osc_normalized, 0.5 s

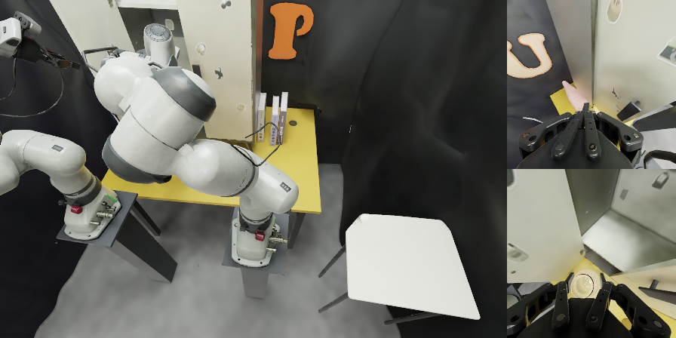R 405 104 489, 38 33 -86, 65 -76 0, 58. L 354 402 613, 57 -43 -70, -59 -80 1, 0. Camera -384 -383 1105, 59 9 -80, 15 -99 0

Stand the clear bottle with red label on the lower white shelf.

[0.191, 0.251, 0.141, 0.005, 0.000, 0.006, -0.30, 0.007, -0.159, 0.032, -0.043, -0.066, -0.166, 1.00]
